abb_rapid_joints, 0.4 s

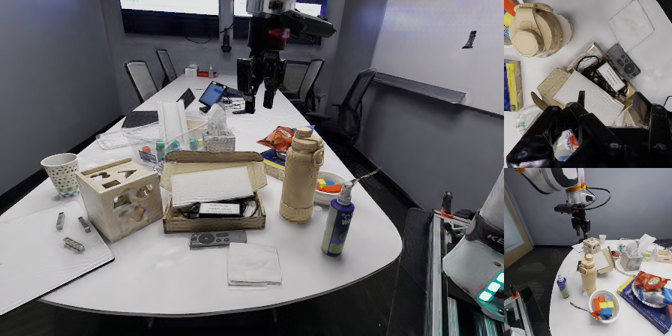R joints 3 -12 8 -131 0 124 13, 487 100 321, 7 0 -100, 3 100 0, 61. Camera 195 554 443, 50 -74 -45, -82 -57 5
MoveAbsJ [3.3,-12.3,8.3,-131.5,0.1,123.8,13.0], vmax, fine, tool0;
g_MoveTo 60.7;

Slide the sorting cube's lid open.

MoveAbsJ [4.1,-3.4,10.6,-123.2,-2.8,126.8,19.3], vmax, fine, tool0;
g_MoveTo 54.4;
